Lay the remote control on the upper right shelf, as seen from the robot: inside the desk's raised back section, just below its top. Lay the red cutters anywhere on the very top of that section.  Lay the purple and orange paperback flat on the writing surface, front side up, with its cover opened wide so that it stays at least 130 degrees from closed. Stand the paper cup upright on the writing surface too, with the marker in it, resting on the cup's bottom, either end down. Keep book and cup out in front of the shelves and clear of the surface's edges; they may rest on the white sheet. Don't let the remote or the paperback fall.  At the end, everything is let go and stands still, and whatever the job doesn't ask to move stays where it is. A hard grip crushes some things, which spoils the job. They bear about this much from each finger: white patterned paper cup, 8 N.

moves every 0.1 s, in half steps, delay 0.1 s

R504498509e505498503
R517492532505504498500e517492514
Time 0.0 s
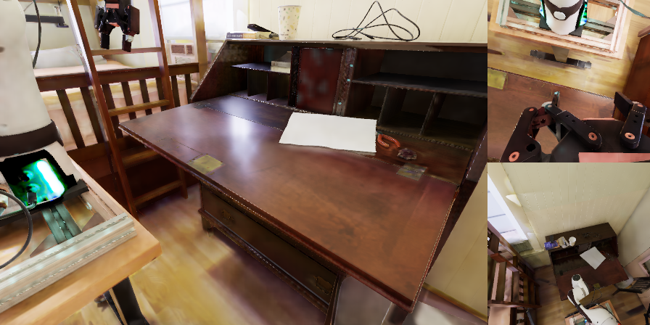C528 R412511427481595476414496551088e368413343

R537484569513508498500e538484530
R564474611520516497500e566476555
R594468655525524496500e595468585
R628470690526532494500e618466618
R663478717525540491500e631470651
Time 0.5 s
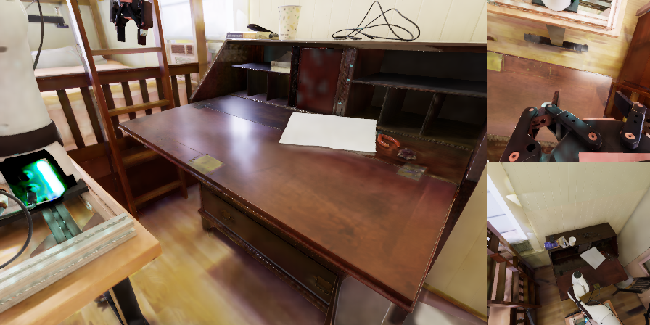C528 R422506441484598491417492556088e374411347

R629492663515530494500e604480631
R656502671513534489500e605492650
R690508690516540479500e601508668
R654504652512532482500e577510634
R686506663513536473500e576526656
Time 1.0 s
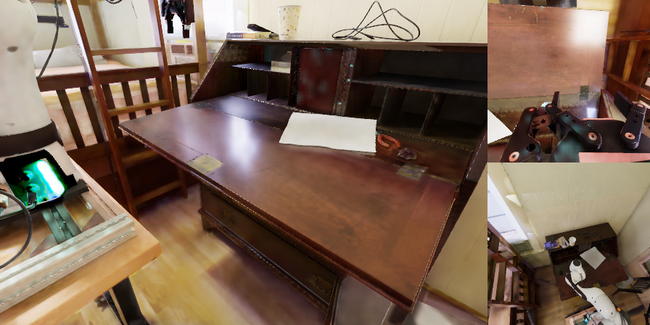C528 R449503473491599512431486571088e391409367

R718504680516542463500e571544677
R675502643513532468500e554540642
R695500656513532459500e549558662
R706484674517532448500e535578675
R660482641513524457500e524566642
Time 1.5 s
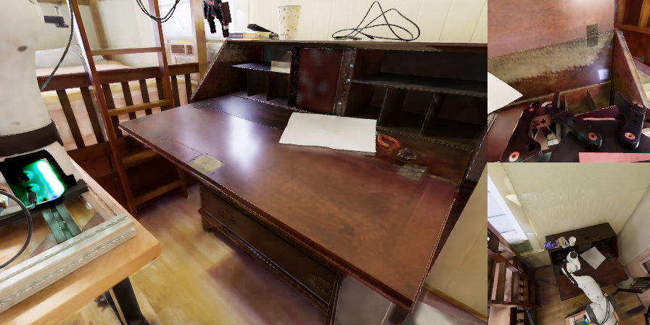C528 R481503499514596525445487582088e401414390

R657468658515520449500e514584652
R643446680519516437500e502600657
R627418708525510427500e490618662
R584404727527502423500e480630660
R534402732526494425500e473636647
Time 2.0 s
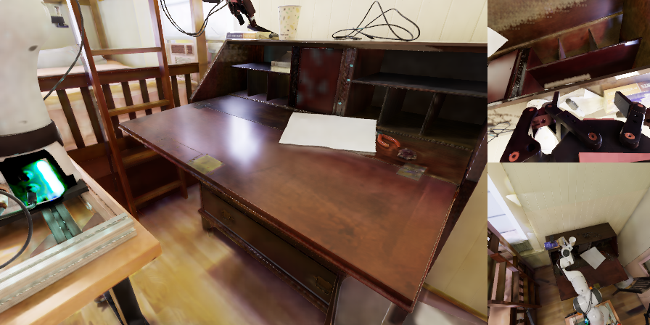C528 R507493528547580536450491586088e402426413

R490406721524486431500e470632625
R463418694520484440500e473620602
R457434657516484450500e480600578
R469452609511490463500e491578554
R492468564506496476500e499554534
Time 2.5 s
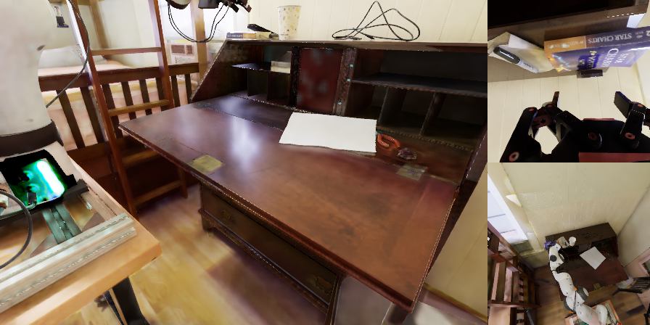C528 R501479562566554552440497580088e396443431

R509478533504500484500
R518482517503500490500
R517486510502502492500
R516490509501502494500
R516492509501502494500
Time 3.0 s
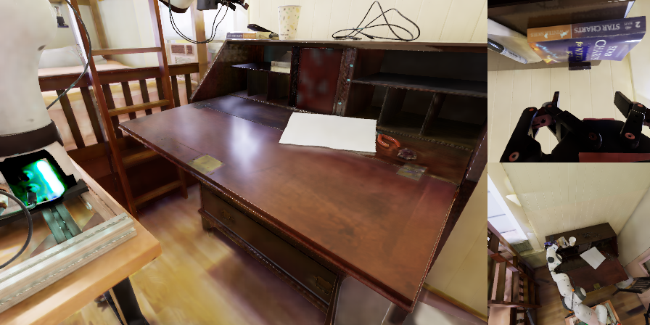C528 R499477567569549554439499579088e395447434

R513496510
R510498508
R507500504
hold
hold
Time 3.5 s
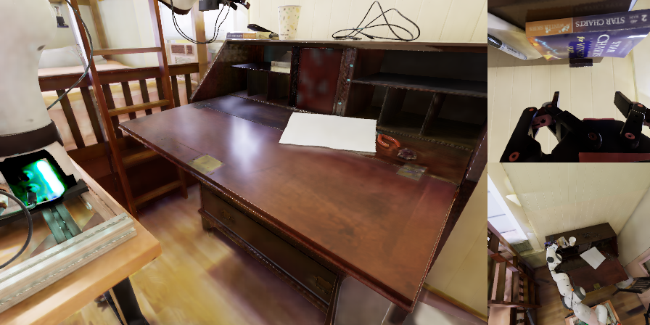C528 R501476569570547554439500579088e396449435

hold
hold
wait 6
R512526507500498500500
R525550516500496500500
R535566524
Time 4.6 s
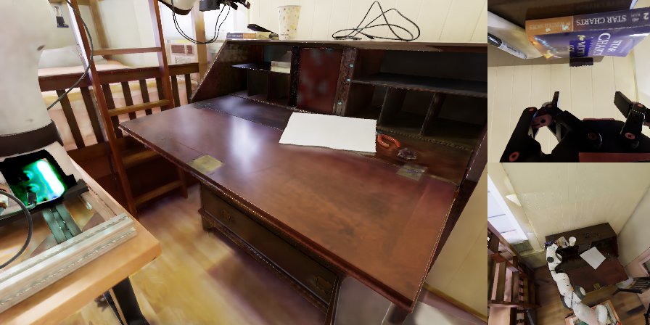C528 R501477569570547553439500580088e397450436

R541570534502494497500
R539560540505492496500
R531550543506490494500
R525538541506492497500
R515524536506492497500
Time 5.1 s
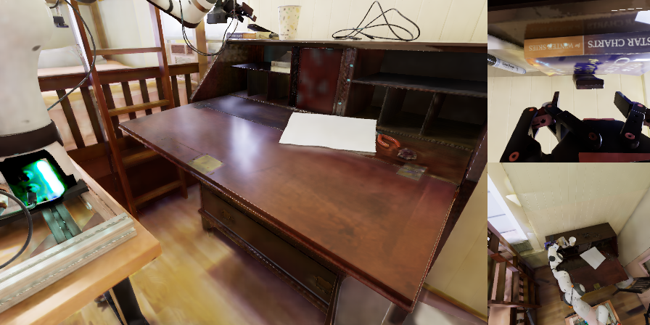C528 R508489571570548553439501579088e404458438

R511516534506492497500
R508512532505494498500
R509510530505494498500
R510512528504496500500
R509516525
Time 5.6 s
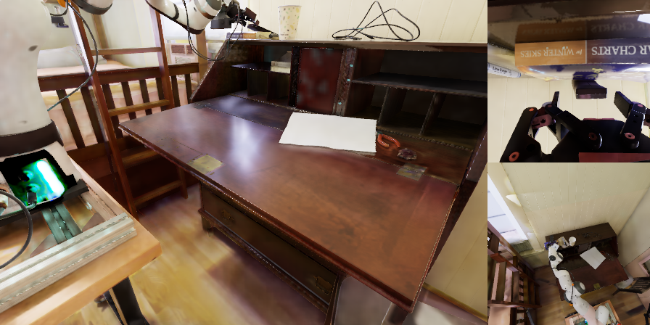C528 R511492574570546555437502578088e408464439

R509518525
R505516524
R503512520
R499508518
R497506514
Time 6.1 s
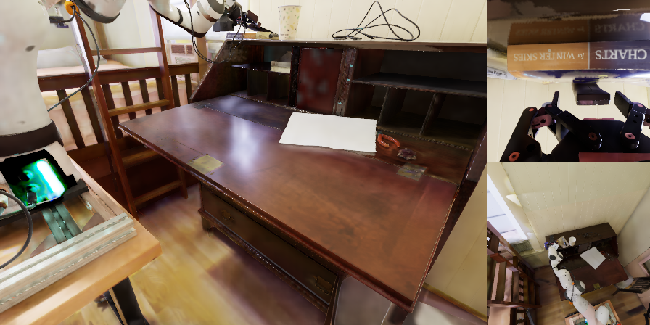C528 R513494576570545555437502578088e412469440

R495504513
R496504511
R494504510
R497504510
R499504506
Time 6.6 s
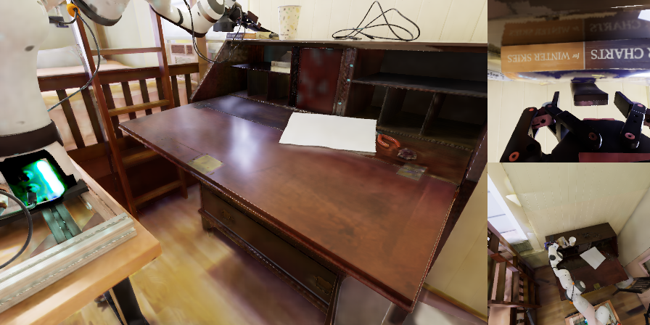C528 R513494577569545556437500578088e413471440

hold
hold
hold
hold
hold
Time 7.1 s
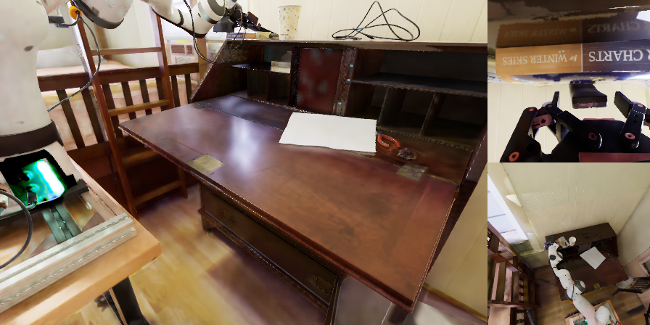C528 R513495578569546557437500577088e414472440

hold
hold
hold
R499500497500500500460
R499500497500500500460
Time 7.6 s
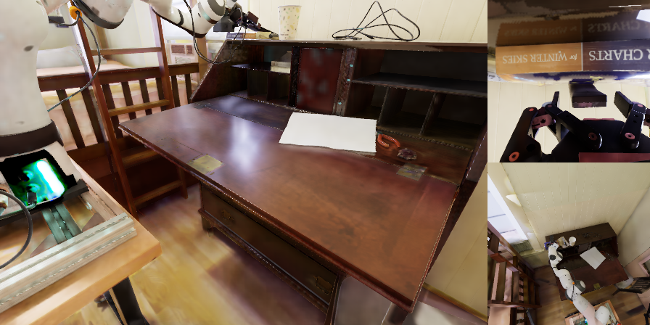C528 R513495578569545557436500577087e414472440

R499500497500500500460
R499500497500500500460
R499500497500500500460
R499500497500500500460
R499500497500500500460
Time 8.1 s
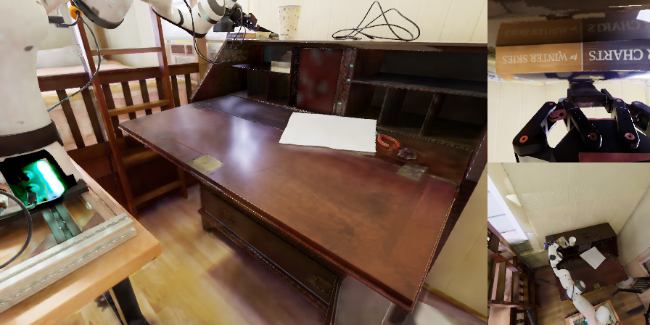C528 R513495578569545557436500577050e414472440

R498500499500500500460
R498500499500500500460
hold
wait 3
R492466493
R486432488
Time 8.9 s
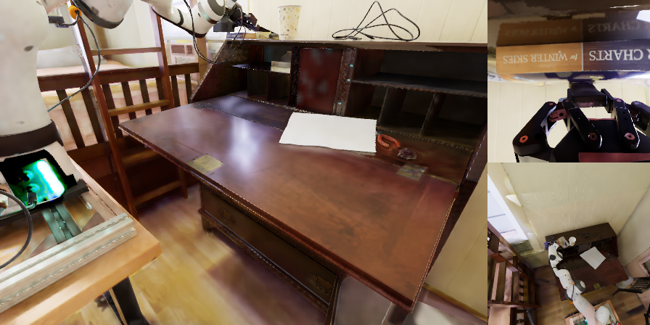C528 R513495577569546557436500577050e413470439

R471410461499494502490
R461398435496490503490
R454424410494488506490
R447456397492486510490
R444484391490484510490
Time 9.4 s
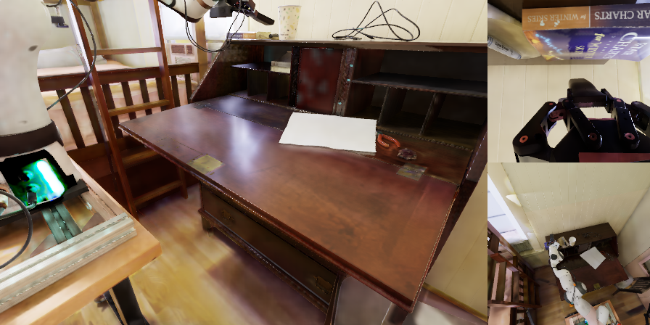C528 R509480571567545559433501575050e407455436

R451498411491486509490
R451498411492484507490
R452490409492484507490
R453482403493482505490
R462478417495486504490
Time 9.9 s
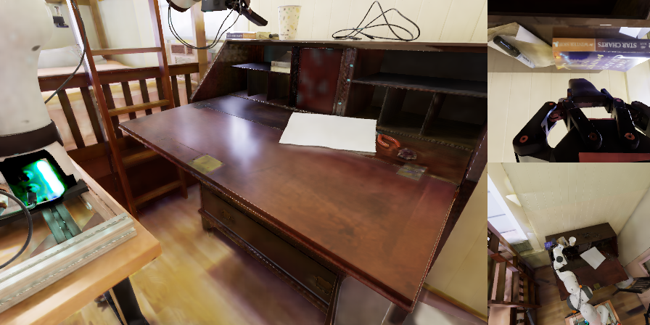C528 R502480556559552562427501568050e401435424

R465474414495486504490
R467472411496484503490
R469472403496484503490
R479472418497488501490
R487472413497488501490
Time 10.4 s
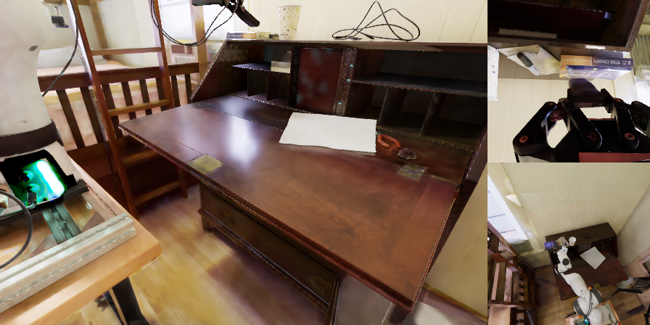C528 R494479541550557565421500561050e401422408

R490474410497488501490
R495478401497488501490
R503478417500492500490
R512480413500494500490
R522486411
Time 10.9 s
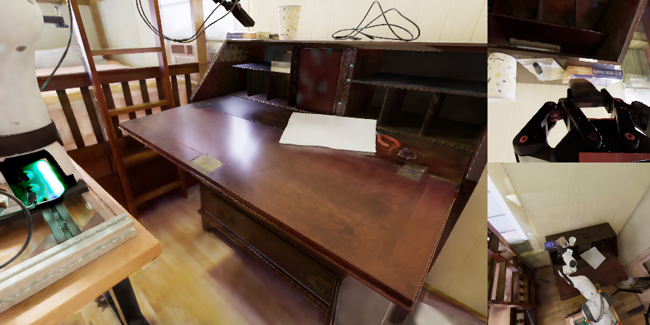C528 R490479526543561567416500554050e401415394

R530490405502496501490
R532488422
R540490424
R548492426
R556498419
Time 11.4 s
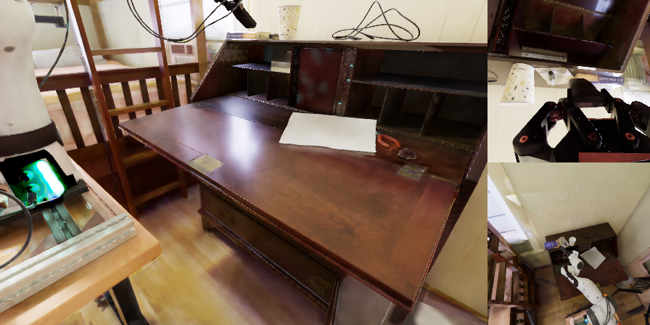C528 R493480511541561568415500552050e399412385

R552494435
R556494437
R561494435
R569498429504502500490
R563494441
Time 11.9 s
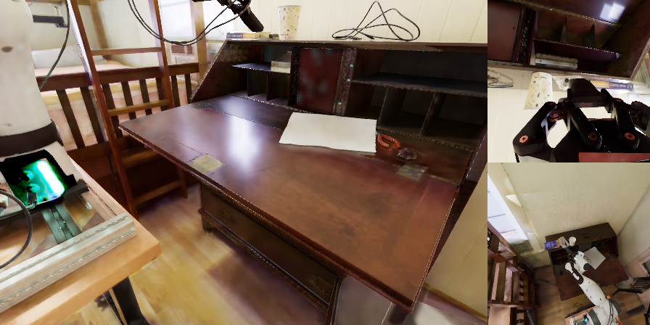C528 R500484498542561567415501552050e398411381

R565494440
R566494438505502498490
R571496430507502499490
R563492441507502499490
R566492438507502499490
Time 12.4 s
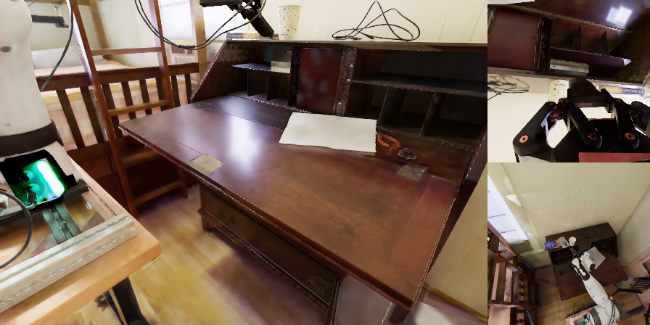C528 R508488485543561567415501553050e399410379

R567492437507504499490
R574494429507504499490
R565490440505502498490
R567492437505502498490
R570494436507502499490
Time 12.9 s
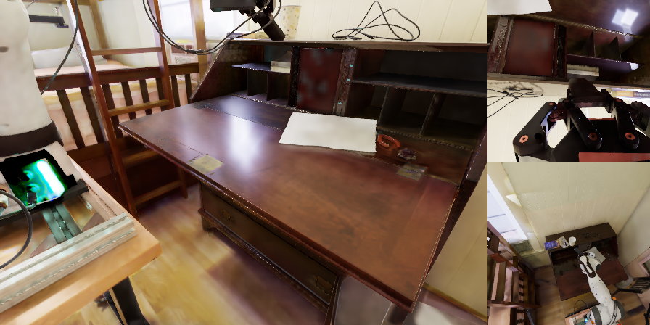C528 R517491473544561567416501554050e401410377

R575496427507504499490
R568494439507504499490
R572498440506504497490
R577502440506506497490
R585508433506506497490
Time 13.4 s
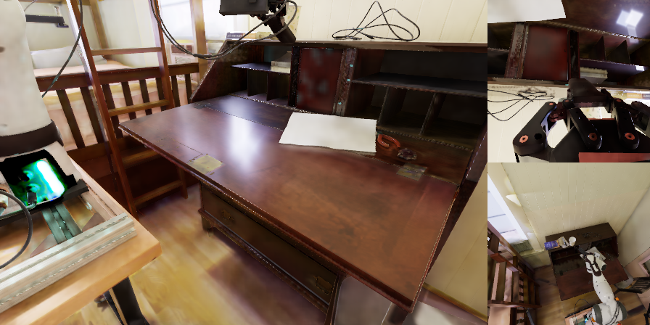C528 R524493462544559567416501555050e402410375

R579508443506506497490
R587510443506506497490
R594510442507508495490
R603514438507508495490
R597508449506508494490
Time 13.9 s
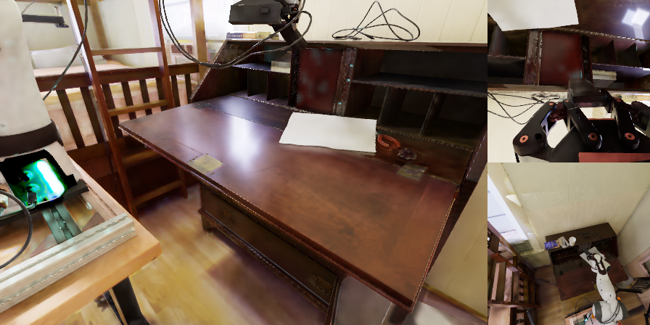C528 R531498450546557568417500556050e405411376

R603512447507508492490
R606514449507510492490
R613518441509510491490
R603514450507510492490
R606516449507510492490
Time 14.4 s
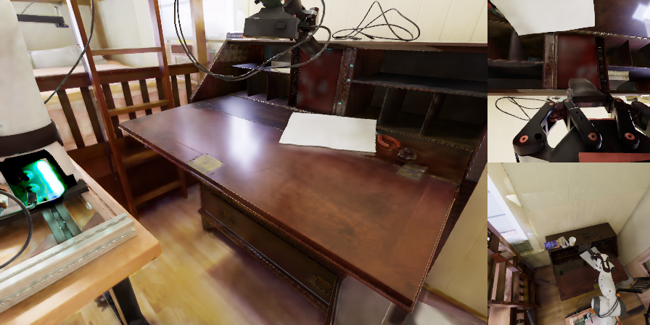C528 R542503441550553568420499559050e411413379

R609518448508510490490
R615522445509512489490
R605520451508510490490
R606524449508510490490
R611524449508510490490
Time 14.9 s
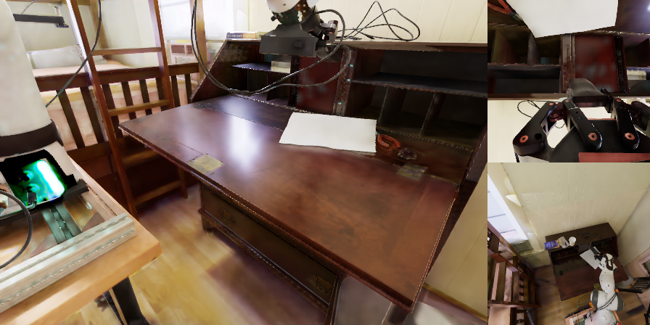C528 R552509432555549568423499564050e419417383

R615526445508512490490
R606522449508510490490
R600520452505508491490
R591516459505508491490
R585512462505508491490
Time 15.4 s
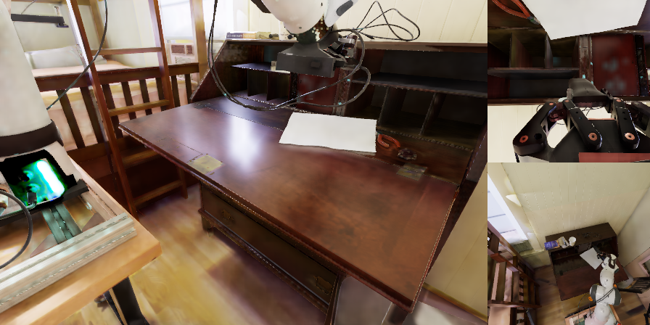C528 R563515425560544567426499567050e427422387

R578508466505506491490
R572506469504504493490
R567504471503504495490
R563500473503504495490
R559498476503504495490
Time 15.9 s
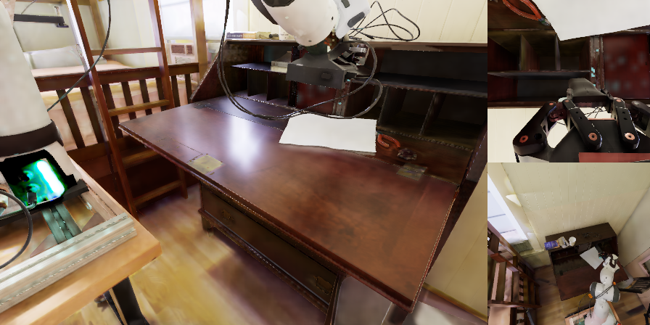C528 R569518421563541566428499569050e432426388

R558498477504504493490
R557498475504504493490
R554498477503502495490
R548496479
R545494481
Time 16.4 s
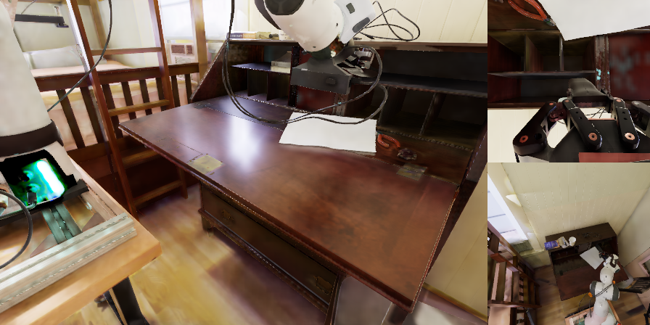C528 R572519419564540565429499571050e434428389

R543492485
R540490486
R540490486
R537492486
R527494492
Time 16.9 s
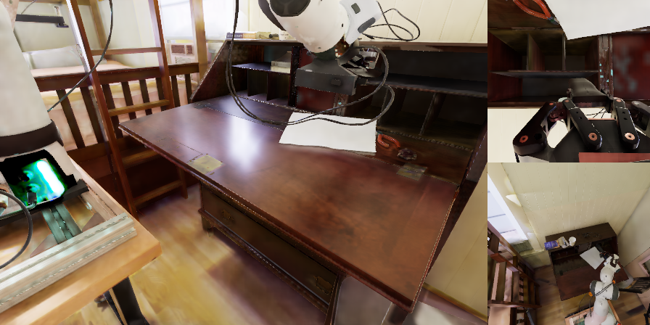C528 R575519418565539565429500570050e436429389

R517496498
R507496504
R502496505
R498496503
R495496502
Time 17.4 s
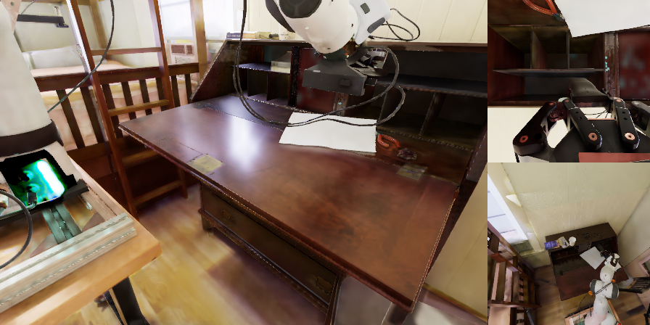C528 R578519417565538565429500571050e438431390

R495498502
R493498501
R493498501
R493498501
R493498501
R493498501
R494498499
R494498499
R495498497
R495498497
R497498498
R497498498
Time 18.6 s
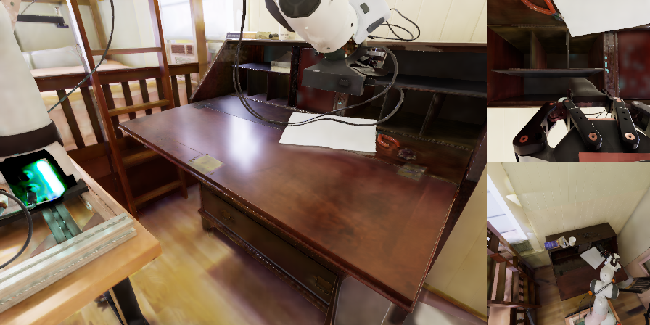C528 R578519417565538565429500571050e438431390

hold
hold
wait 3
R521510521502500497490
R542518539506500494490
R564524558508500490490
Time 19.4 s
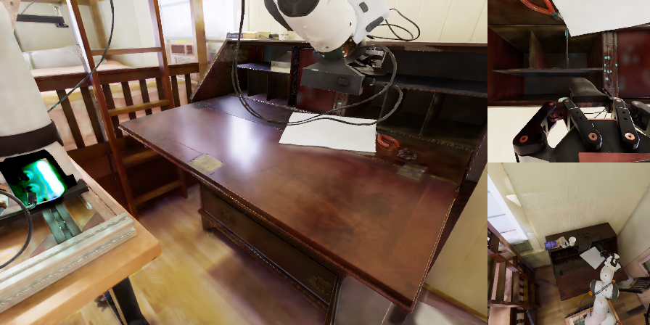C528 R577518418565538566429499571050e438431390

R567528556508500490490
R579536560507500488490
R585540561508500486490
R594538566509500484490
R581534552507498488490
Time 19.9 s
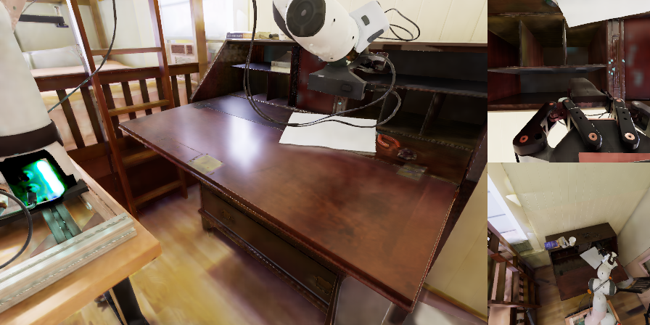C528 R585520428567532567430498572050e442438394

R585534554505498487490
R591530555507498488490
R594526557509500489490
R594528557508500490490
R589530550508502493490
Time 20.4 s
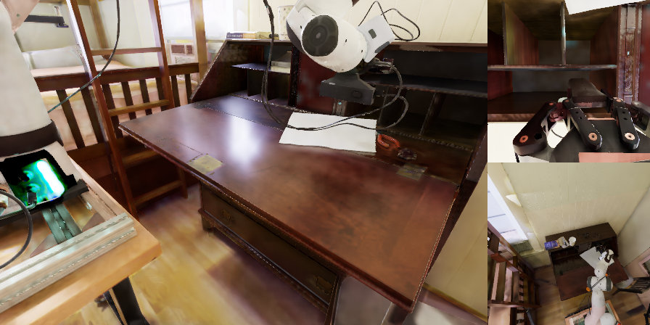C528 R596523439568526569429500570050e449450399

R582528541507504495490
R575526535506504497490
R565522527506504497490
R555518517506504497490
R549520511506504497490
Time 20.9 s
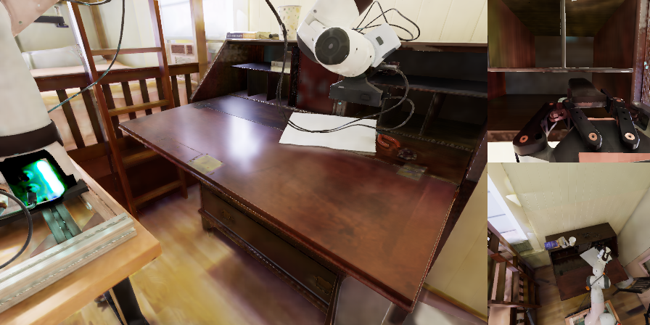C528 R604525447568524569429501570050e454462400

R543522505506504497490
R540524506508504498490
R538526505508504498490
R538528505508504498490
R535526503508504498490
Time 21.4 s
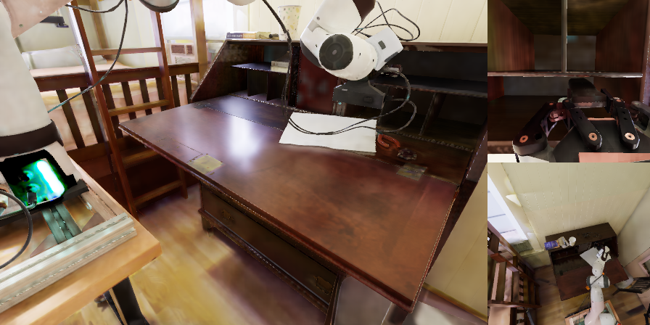C528 R607527449568522569429501570050e456468400

R531522501506504497490
R529516498505504498490
R525512496505504498490
R524510495505504498490
R522510494507502499490
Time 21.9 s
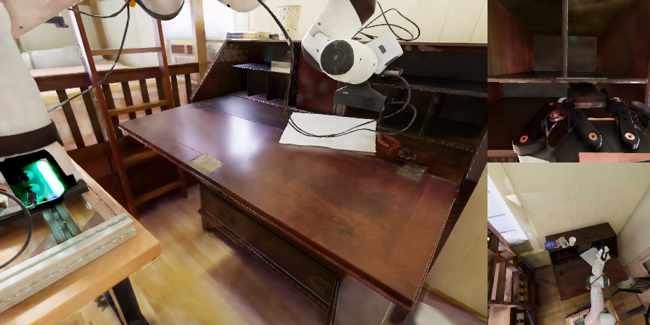C528 R609529451569521569429501570050e458471400

R520512493507504499490
R519510495505502498490
R515500502
R510494508
R504492509
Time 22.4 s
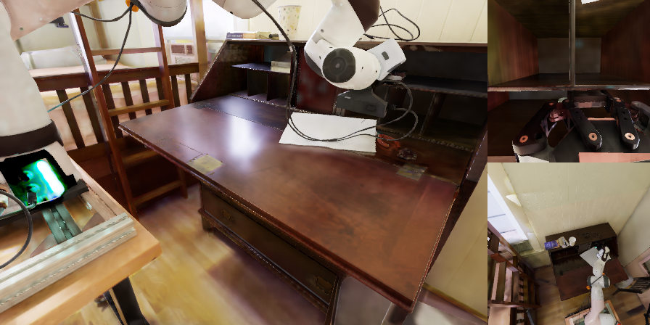C528 R611531449570520569430499571050e459475398

R500492509
R498492508
R498492503
R497494501
R497496501
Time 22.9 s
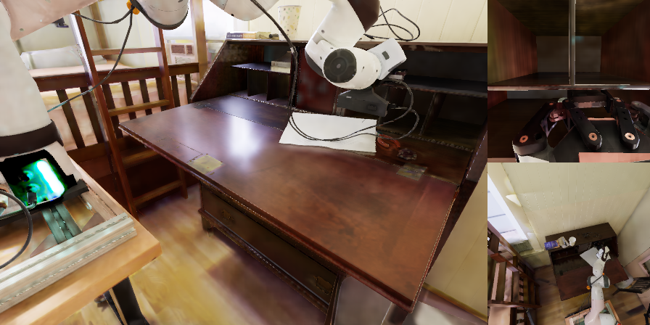C528 R612531450570519569430500571050e460476398

R497498498
R497498498
R497498498
R497498498
R497498498
R497498498
R497498498
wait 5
R497500501500500500538
R499500502500500500538
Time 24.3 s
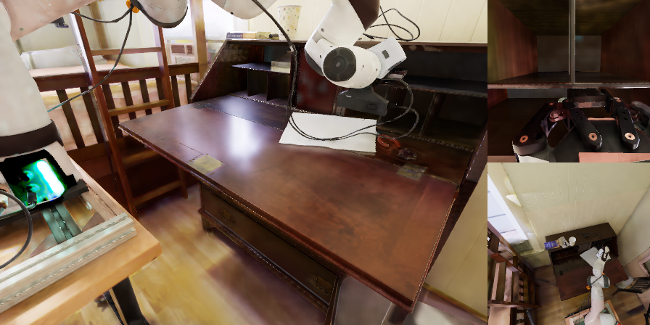C528 R612530450570519569430500571050e459475398

R499500502500500500538
R500502500500500500531
R500504500500500500522
R500504500500500500514
R500504500500500500505
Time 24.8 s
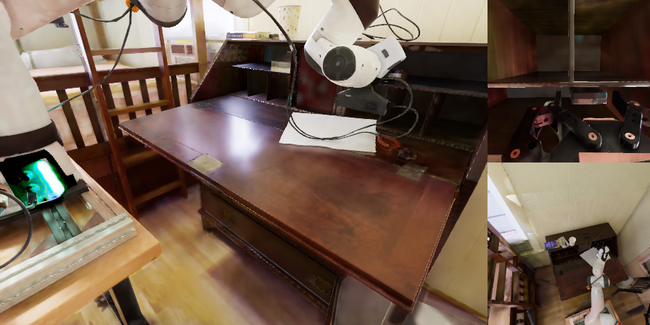C528 R611530450570519569430500571085e459474399

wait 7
R493488492
R482474483
R460468464496498503500
R440464448494494503500
R422466438490492506500
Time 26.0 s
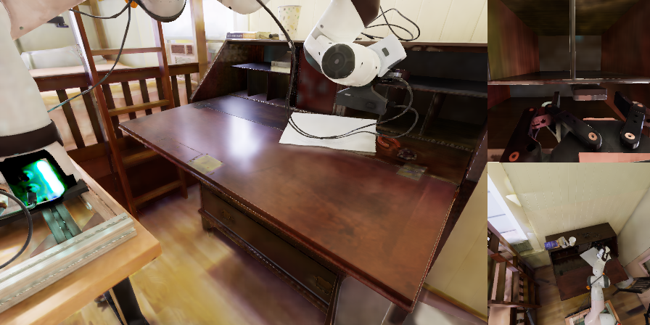C528 R610528447570520568431499572088e458471399

R430476452493492505500
R416476465492492507500
R403476476490490506500
R393474479489488508500
R389464502490486506500
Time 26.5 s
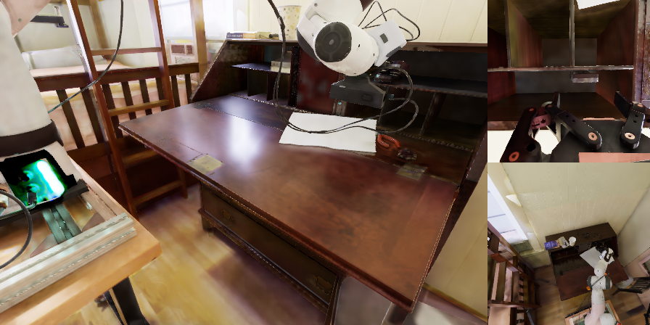C528 R601524438568526568430499571088e452455399

R389456523490486506500
R391452540491486504500
R394454551491486504500
R400456552489488503500
R406460553488490505500
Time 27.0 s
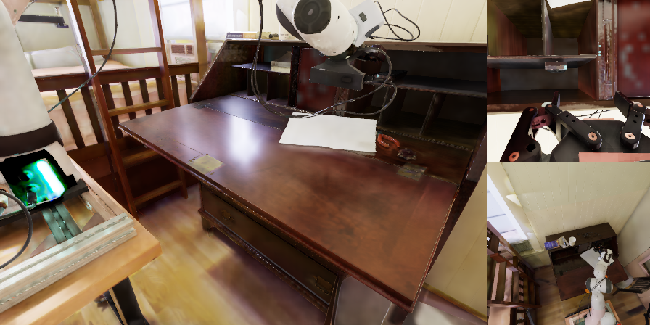C528 R585516444563531571425498567088e442441399

R430472535489492503500
R433472534491492504500
R432470536491492504500
R427466542491492504500
R440472533491494504500
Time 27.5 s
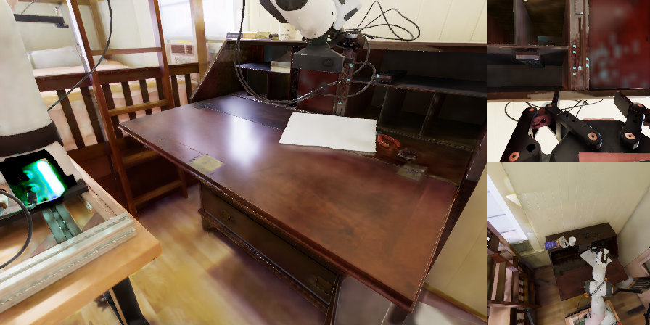C528 R573510453559534573422500563088e433433399

R437468536493494505500
R435468539492494507500
R427464544492492507500
R442470534493494505500
R438468537493494505500
